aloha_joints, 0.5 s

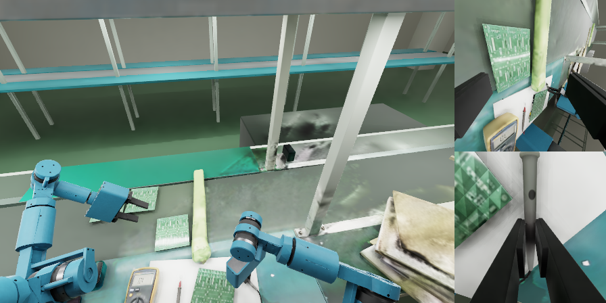R joints 138 -103 19 71 41 -99 -153, 396 -55 19, 0 0 -100, 71 -70 0, 9. L joints -125 -91 73 -79 -45 109 -13, 566 324 139, 14 -77 -62, 11 -61 79, 72. Torso joints 255. Base. Camera 56 -1 773, 81 1 -58, 0 -100 -1
[-2.175, -1.583, 1.273, -1.374, -0.778, 1.899, -0.233, 1.00, 2.410, -1.805, 0.338, 1.236, 0.717, -1.725, -2.662, 0.12, 0.255, 0.000, 0.000, 0.000]

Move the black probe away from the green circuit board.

[-2.175, -1.583, 1.273, -1.374, -0.778, 1.899, -0.233, 1.00, 2.464, -1.777, 0.274, 1.262, 0.811, -1.702, -2.613, 0.00, 0.255, 0.000, 0.000, 0.000]
